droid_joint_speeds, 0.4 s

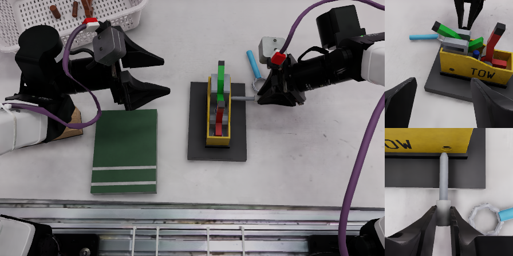R joints 11 102 59 -29 -54 -68, 313 -123 54, 1 83 -56, 100 -2 -1, 14. L joints -12 89 34 46 65 8, 308 82 152, 22 -97 -7, -98 -22 0, 60. Camera -3 17 690, 36 1 -93, 1 -100 -1

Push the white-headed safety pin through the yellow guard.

[0.01, 0.00, -0.01, 0.02, 0.00, 0.02, 1.00, 0.00, 0.00, 0.00, 0.00, 0.00, 0.00, 0.29]
